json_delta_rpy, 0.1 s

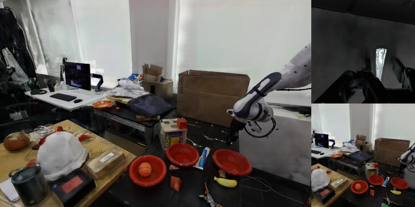R 561 -325 16, 18 10 -98, -49 87 1, 40. Camera 325 528 564, 70 -62 -36, -66 -75 1

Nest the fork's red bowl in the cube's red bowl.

{"arm": {"position": {"x": -0.3, "y": -0.4, "z": 11.0}, "rotation": {"roll": 2.0, "pitch": 0.0, "yaw": -2.2}}}
